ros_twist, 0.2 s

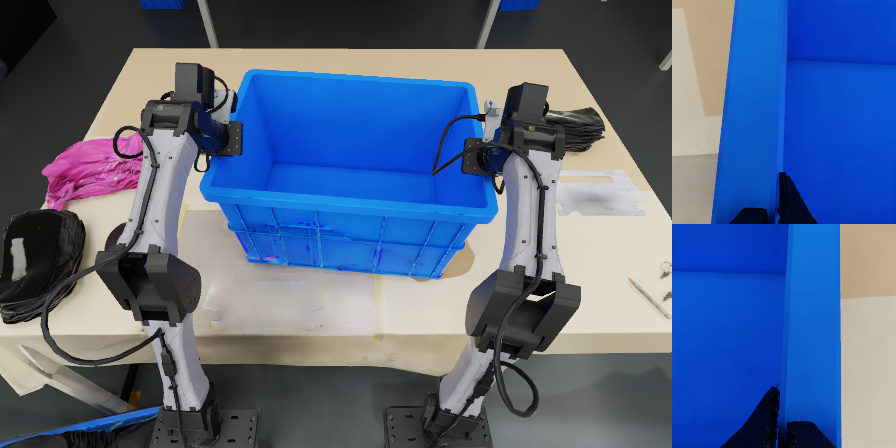R 462 -321 288, 62 -2 -79, -9 -99 -5, 5. L 517 197 289, 62 -8 -78, -9 -100 3, 5. Camera -81 -23 849, 57 -1 -82, -1 -100 1

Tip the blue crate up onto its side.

right_twist: {linear: {x: -0.006, y: -0.010, z: 0.063}, angular: {x: -0.06, y: -0.14, z: -0.03}}
right_gripper: {position: 0.000}
left_twist: {linear: {x: -0.001, y: -0.010, z: 0.033}, angular: {x: -0.02, y: -0.09, z: -0.03}}
left_gripper: {position: 0.000}
